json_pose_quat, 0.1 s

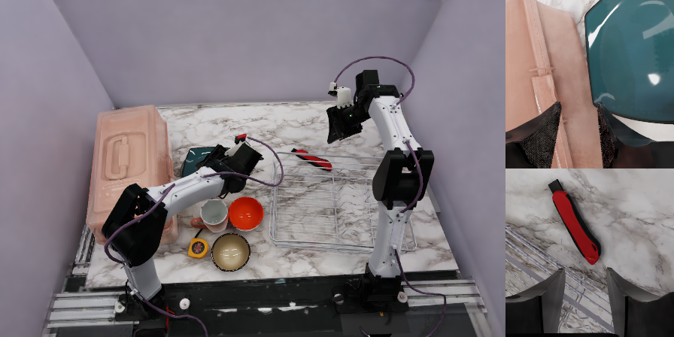R 478 -264 137, 33 40 -86, 44 -87 -23, 44. L 375 161 135, 76 42 -49, -16 -61 -78, 40. Camera -154 17 924, 55 -1 -84, -3 -100 -1
{"right": {"position": [0.478, -0.264, 0.137], "rotation": [0.167, -0.943, -0.196, -0.210], "gripper": 0.044}, "left": {"position": [0.375, 0.161, 0.135], "rotation": [0.362, -0.826, 0.252, -0.350], "gripper": 0.040}}

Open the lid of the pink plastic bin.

{"right": {"position": [0.490, -0.224, 0.113], "rotation": [0.188, -0.928, -0.248, -0.203], "gripper": 0.045}, "left": {"position": [0.380, 0.194, 0.131], "rotation": [0.445, -0.793, 0.259, -0.325], "gripper": 0.041}}
